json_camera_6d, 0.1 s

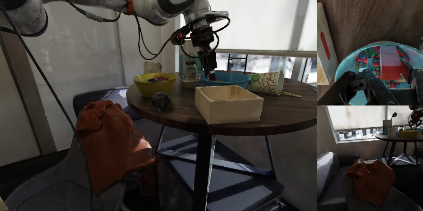R 188 -106 626, 29 91 31, -1 -32 95, 47. Camera 209, -5 -93 -36
{"arm": {"position": [0.188, -0.106, 0.626], "rotation": [-0.958, 0.275, 0.080, -0.014, -0.324, 0.946], "gripper": 0.047}}

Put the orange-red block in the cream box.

{"arm": {"position": [0.192, -0.103, 0.633], "rotation": [-0.960, 0.275, 0.060, -0.043, -0.355, 0.934], "gripper": 0.047}}
